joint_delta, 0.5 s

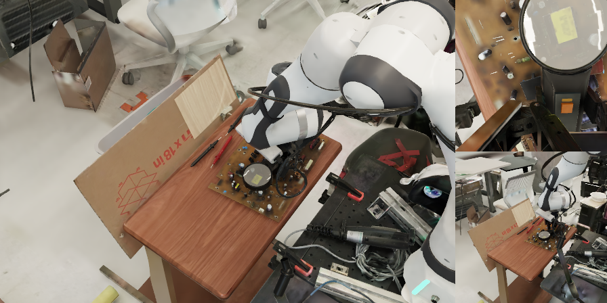R joints 27 32 -25 -134 36 159 67, 492 -25 49, 0 1 -100, 100 -10 0, 44. Camera -7 684 1165, 43 -45 -78, -72 -70 0

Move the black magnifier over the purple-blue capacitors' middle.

R508471447508455459482459
